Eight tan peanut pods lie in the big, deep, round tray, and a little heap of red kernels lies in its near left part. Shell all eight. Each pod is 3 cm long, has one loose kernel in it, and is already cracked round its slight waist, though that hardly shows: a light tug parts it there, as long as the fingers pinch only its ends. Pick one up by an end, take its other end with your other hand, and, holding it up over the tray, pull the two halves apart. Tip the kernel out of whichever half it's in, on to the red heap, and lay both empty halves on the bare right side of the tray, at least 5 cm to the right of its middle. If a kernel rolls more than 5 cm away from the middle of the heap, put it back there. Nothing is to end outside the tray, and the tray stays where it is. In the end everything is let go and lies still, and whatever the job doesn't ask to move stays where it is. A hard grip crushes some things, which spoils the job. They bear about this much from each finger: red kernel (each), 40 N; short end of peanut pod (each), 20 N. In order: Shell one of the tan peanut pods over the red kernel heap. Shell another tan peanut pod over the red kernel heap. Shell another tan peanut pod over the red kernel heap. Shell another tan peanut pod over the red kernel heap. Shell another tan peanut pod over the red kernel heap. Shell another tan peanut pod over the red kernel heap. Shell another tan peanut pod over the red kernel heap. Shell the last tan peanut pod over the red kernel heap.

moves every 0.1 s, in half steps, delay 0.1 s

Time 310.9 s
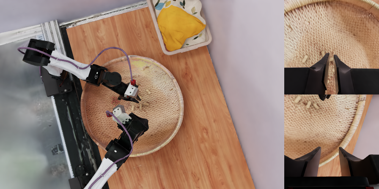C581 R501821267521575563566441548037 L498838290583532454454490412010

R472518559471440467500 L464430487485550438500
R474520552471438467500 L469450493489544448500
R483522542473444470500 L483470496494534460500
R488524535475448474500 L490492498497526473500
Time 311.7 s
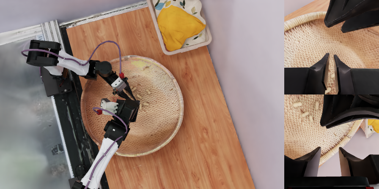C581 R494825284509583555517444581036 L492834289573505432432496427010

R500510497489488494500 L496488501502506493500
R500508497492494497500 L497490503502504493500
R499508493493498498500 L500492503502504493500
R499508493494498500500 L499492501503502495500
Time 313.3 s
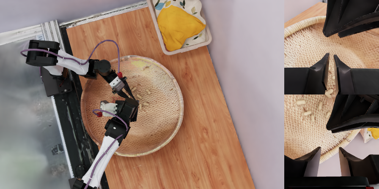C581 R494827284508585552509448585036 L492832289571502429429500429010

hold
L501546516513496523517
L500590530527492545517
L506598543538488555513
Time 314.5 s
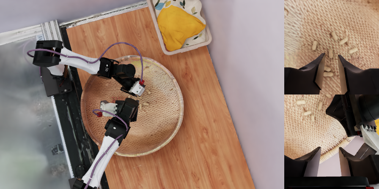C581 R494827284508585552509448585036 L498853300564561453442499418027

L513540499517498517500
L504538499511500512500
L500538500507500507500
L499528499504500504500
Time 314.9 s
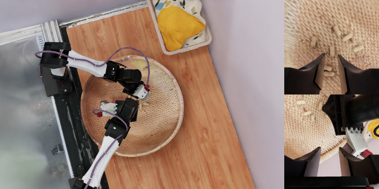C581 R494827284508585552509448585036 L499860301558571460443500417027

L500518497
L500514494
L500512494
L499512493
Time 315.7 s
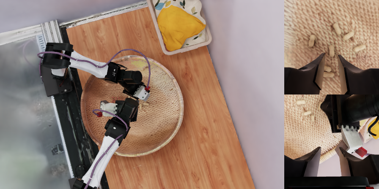C581 R494827284508585552509448585036 L498862301557572461444500417027

hold
hold
hold
hold
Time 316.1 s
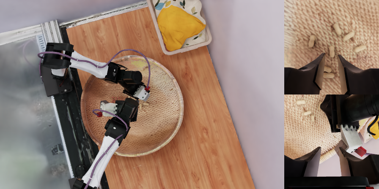C581 R494827284508585552509448585036 L499862301557572461443500418027

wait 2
L503508500499492499500
L508516503497484497500
L506524500499484499500
L506528500497484500500
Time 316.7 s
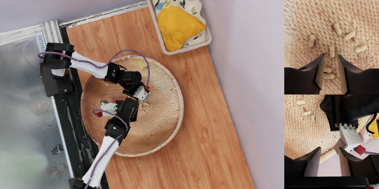C581 R494827284508585552509448585036 L498864301559572462445501417027

L503526500499486501500
L499524501499488501500
L501518501499490501500
L503512500499492501500
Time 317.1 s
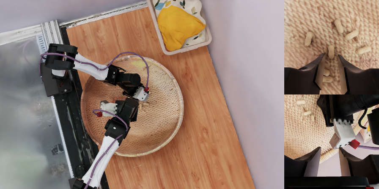C581 R494827284508585552509448585036 L498869301559573465448501415027

L506506500497494500500
L506502500497494500500
L503500500497494500500
L503500500496494501500
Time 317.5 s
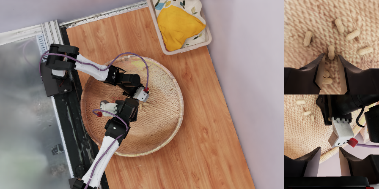C581 R494827284508585552509448585036 L498870301560572465448502414027

L503500500497494503500
L500500500497494503500
L501500501499496501482
L503498500499496501482
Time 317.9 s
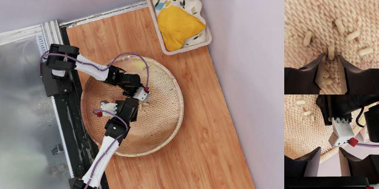C581 R494827284508585552509448585036 L498870301560572466450501414024

L503498500500498500487
hold
hold
hold
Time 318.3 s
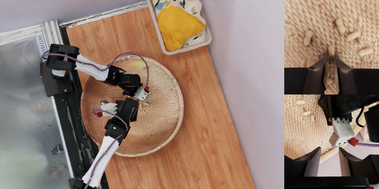C581 R494827284508585552509448585036 L498870301560573466451500413012

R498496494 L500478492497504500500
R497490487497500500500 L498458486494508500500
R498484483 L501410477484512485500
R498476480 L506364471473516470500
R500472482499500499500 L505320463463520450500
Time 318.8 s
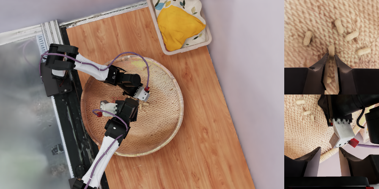C581 R494826284508585552509448585036 L498867300560571464450499414012

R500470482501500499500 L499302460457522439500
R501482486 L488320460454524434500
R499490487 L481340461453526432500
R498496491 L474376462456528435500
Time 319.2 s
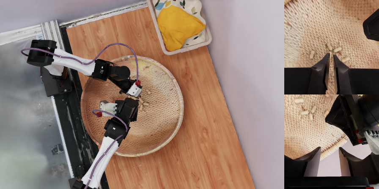C581 R494824284508585552508447584036 L498841294573544447442499419008

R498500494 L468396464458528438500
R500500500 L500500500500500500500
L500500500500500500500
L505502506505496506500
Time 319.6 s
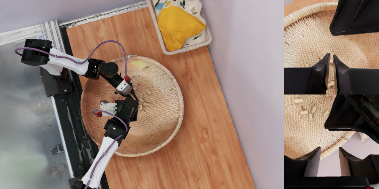C581 R494824284508585553508447584036 L496834291574523437436497423008

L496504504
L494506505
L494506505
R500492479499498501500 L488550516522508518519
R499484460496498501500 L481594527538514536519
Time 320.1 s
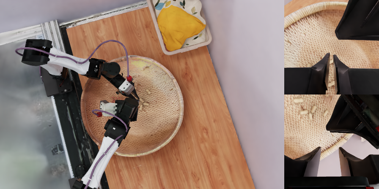C581 R494824284508585553508447584036 L496834291575525439437497422010

R501474451499498501500 L494612535550518547514
R503464444500500500500 L509610537554520548500
R497464454 L515598532550520544500
R491474465 L514592525546518539500
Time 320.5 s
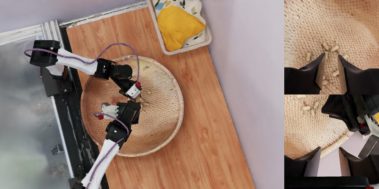C581 R496821280510585552508447584036 L498848294563551441432499426026

R487490477 L512576516537516529500
R488500481497498505500 L511560506527514521500
R490502482 L500546506518510514500
R490500482 L493538501511508509500
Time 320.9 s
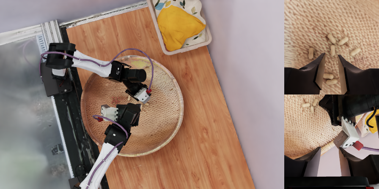C581 R496819279510584553508446584036 L502859297551569448429500430026

R492498485 L490524501508506506500
R494498487 L493514501505506503500
R495500491 L493506501504506502500
R498502494 L493504498504506502500
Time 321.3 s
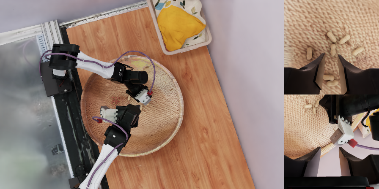C581 R495819277508585553508447584036 L502863297549572450428500430026

R499506499 L493504498503506503500
R501506501 L493504498
R501504501 L494502500
hold
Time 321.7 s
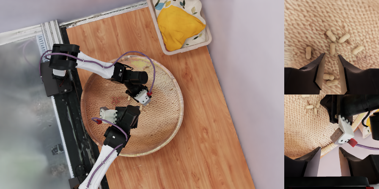C581 R495819276508585552508447584036 L501864297547573450427500431026

L501496499
L504494496
L503494497
L502496496
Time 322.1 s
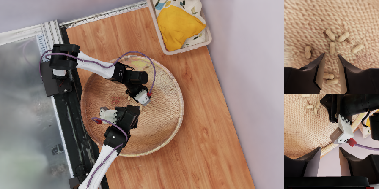C581 R495819276508585552508447584036 L501863297546573450426501432026

hold
hold
hold
hold
L506508498497496497500
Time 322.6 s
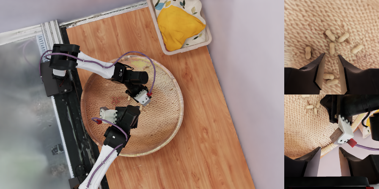C581 R495819276508585552508447584036 L501863297546573450426500433026

L513518497498494494500
L512528495498492494500
L506536498497492497500
L494542500499492501500
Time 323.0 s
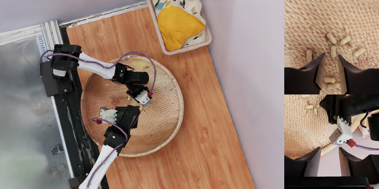C581 R495819276508585552508447584036 L502865296548572449426501432026

L493540504500494503500
L494534505501494501500
L496528504500494500500
L496522504500494500500
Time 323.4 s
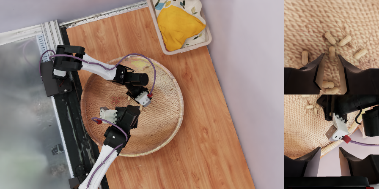C581 R495819276508585553508447584036 L502869296547572449427500432026

L496516504
L496514504
L494514505
L494514505501494501500
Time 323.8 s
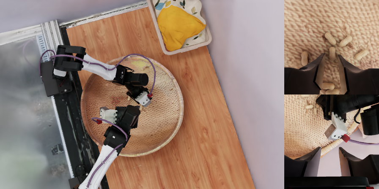C581 R495819276508585553508447584036 L502870296548572449427501432026

L494512505
L498506504
L498506504
L498506504
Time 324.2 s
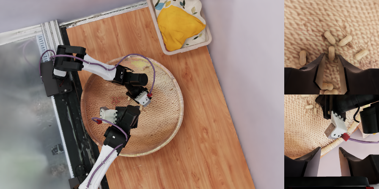C581 R495819276508585553508447584036 L501870296548572449428499431026

L498506504
L498506504
L498506504
L498506504
L498506504
L498506504
L498506504
L498506504503500500483
L498506504503500500483
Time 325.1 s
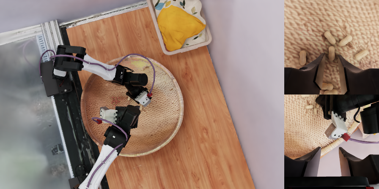C581 R495819276508585553508447584036 L502870296549571450428500430024

L497506503503500500487
L496506501
L496506501
L496506501
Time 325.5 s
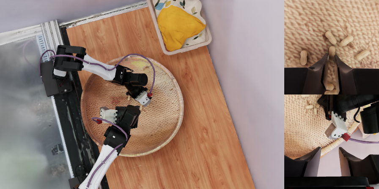C581 R495819276508585553508447584036 L502870296549571450429500430012

L496506501
L496506501
L496506501
L496506501
L496506501
L496506501
L496506501
L496506501
L496506501
L496506501
L496506501
L496506501
L496506501
L491502502501500504500
L487498503502500506500
L487486503502500506500
L487476503502500506500
L491464502503500503500
L496452501
L500454500
L506454500
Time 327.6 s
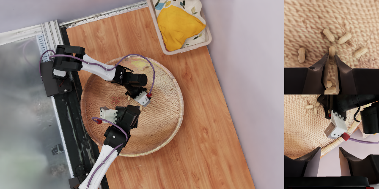C581 R495819276508585553508447584036 L500870296547574451429499430012

L510456499498500494500
L511456501498500491500
L513454499498500491500
L513454499498500491500
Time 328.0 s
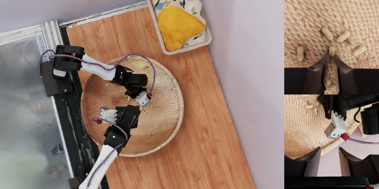C581 R495819276508585553508447584036 L499870296546574452429498430012

L514460498498500491500
L513472499498500494500
L506492500
L499504501
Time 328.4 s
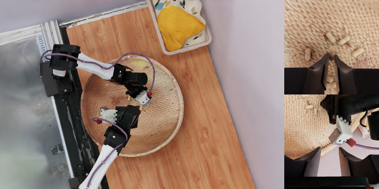C581 R495819276508585553508447584036 L502864296550572451429501430012

L494506500
L496506498
L499504499
L499504499
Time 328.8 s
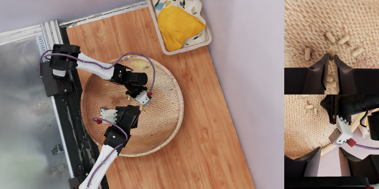C581 R495819276508585553508447584036 L501864296549572451429501430012

L499504499
L497504497
L499504499
L499504499
L500504500
L499504499
L500504500
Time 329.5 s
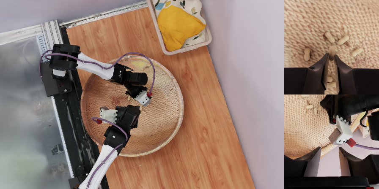C581 R495819276508585552508447584036 L501864296549572450428500430012

L500504500
L500504500
L500504500
R500498508 L505474490493502495500
R499498520501502499500 L512444481485502492500
R497504527 L513388475470502473500
R494506532 L514336477459500454500
R492504534 L501300477447498435500
R490506533506502500500 L491292481441496424500
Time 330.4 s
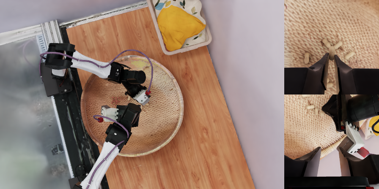C581 R496822278508586551508449585036 L501853292554561442428498431012

R490510528 L474332483440498427500
R490518522501502504500 L464366481444502432500
R489518518 L465418488451502445500
R488518516 L468446494457500452500
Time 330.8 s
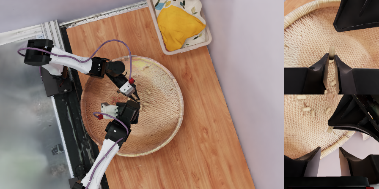C581 R496824281509585552508448585036 L496834290568525431428501430012

R486518515 L482476500468498467500
R486516515 L488496505476496479500
R487514512 L501496507484496485500
R488510511 L502490509489496488500
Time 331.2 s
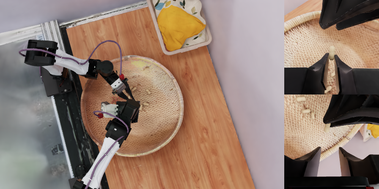C581 R495825282508585552508448585036 L491835288569508428428498431012

R488508508 L505480509494496487500
R490506506 L502480509496494490500
R490506506 L504488510498494494500
R488508505 L501494510499494496500
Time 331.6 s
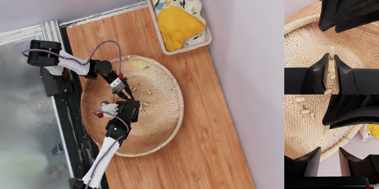C581 R495826283508585552508447585036 L492833288569503428428499431012

R490506504 L502496511499494496500
R494504502 L502496509500494497500
L502494506
L503494503
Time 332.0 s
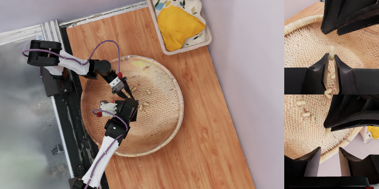C581 R494827284508585552509448585036 L491833289570502428428499430012

L501496501
hold
hold
hold
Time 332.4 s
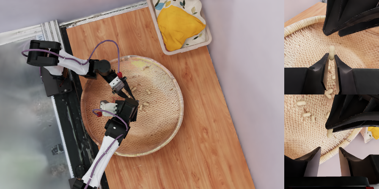C581 R494827284508585552510448585036 L492833289571502429429500429012

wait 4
R500504508501502499500
R499512517503502497500
R496520520
R492528518
R489532512499500501500
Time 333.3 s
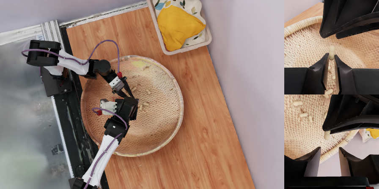C581 R494828286509584553509446584036 L492833289571502429429500429012

R491530508
R494524508
R494520505
R496516504
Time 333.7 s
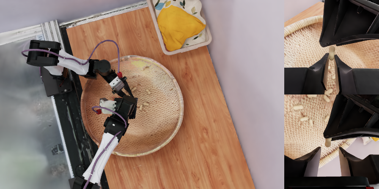C581 R493831287509585553509447584036 L492833289571502429429499429012

R496512501
R496512498
R496510498
R496512498
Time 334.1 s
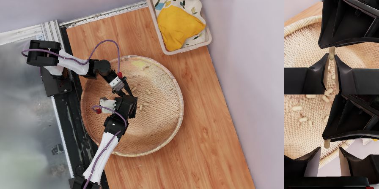C581 R493831288509584553509446584036 L492833289571502429429499429012

R496510498
R496506498
hold
hold
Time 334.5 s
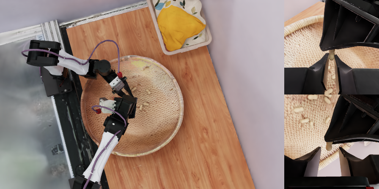C581 R492833287508585552510447584036 L492833289571502429429499429012

hold
hold
R500498500499500501473
R500498500499500501473
R500498500499500501481
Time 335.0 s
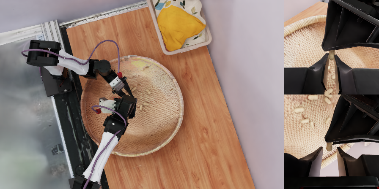C581 R492833287508585552510447584020 L492833289571502429429499429012

hold
hold
hold
R504492496 L499498501
R506488492 L498502504
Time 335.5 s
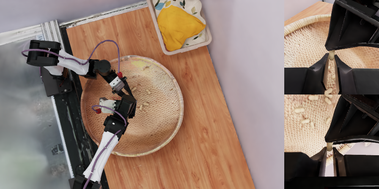C581 R492833287508585552510448585012 L492833289571502429429499429012

R511482482 L495504507
R514474474499500501500 L492508509
R508474466497498503500 L472518511507492507500
R504474459496498504500 L451526514515482516500
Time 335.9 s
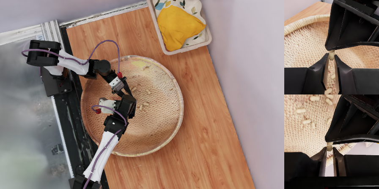C581 R492833287506586551510449585012 L491833289570502428428499430012

R497476446494500505500 L431552516524470530500
R500480428487504503500 L421576517532462542500
R487474423490502506500 L421600517535458552500
R476472419491502508500 L422626527539450565500
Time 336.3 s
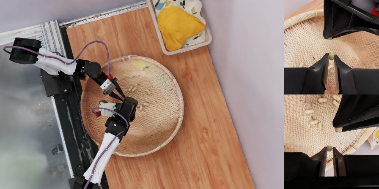C581 R491833282502589546513454588012 L481832289576510436436501423012

R471478413489502512500 L428638537540446572500
R467492409488502516500 L431638543540444572500
R466508410486502520500 L441624548535442573500
R464518414484502525500 L451600544530440567500
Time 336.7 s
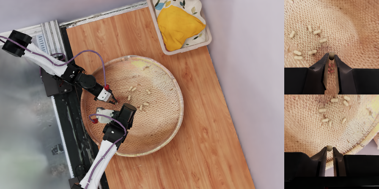C581 R487830272499591542516459590012 L469847289579542455450500413012

R466528423483502526500 L467576538525440564500
R469534432484504527500 L470568532522440561500
R470544439484504527500 L476560530516442560500
R471552443483504529500 L477552526514446557500
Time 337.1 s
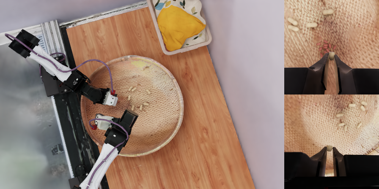C581 R484835263490594533522470593012 L464858292569570480472500404012

R473560449481504530500 L482542524508450554500
R476568455478504533500 L483534520508454551500
R478582463475504535500 L483526517504458547500
R481590469475504535500 L485522516503460546500
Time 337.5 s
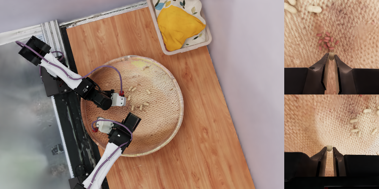C581 R482842258481595525527480594012 L463863292553585496491501400012

R487590479480504531500 L482520516500464545500
R494584487484504527500 L482516513499468544500
R494574487490502519500 L480514510498470542500
R491568487496500514500 L478510509496472541500
